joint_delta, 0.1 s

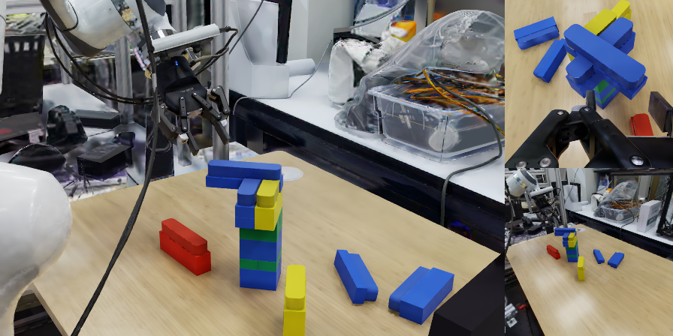R joints 61 27 -8 -92 -30 86 -31, 438 346 228, 15 -71 -68, -99 -7 -15, 56. Camera 17 -595 597, 44 82 -38, 88 -47 0

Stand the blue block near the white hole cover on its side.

R454325465334488610556514
